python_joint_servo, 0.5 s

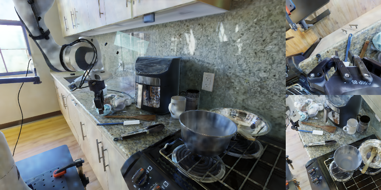R joints 0 -3 32 -151 -4 151 64, 374 229 114, 6 -1 -100, 50 87 2, 36. Camera 134 -414 420, 59 74 -33, 78 -62 -1
arm.servo_j([-0.003, -0.054, 0.557, -2.641, -0.067, 2.641, 1.114])
arm.gripper.move(0.036)

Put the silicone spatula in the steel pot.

arm.servo_j([0.019, 0.192, 0.523, -2.507, -0.409, 2.679, 1.468])
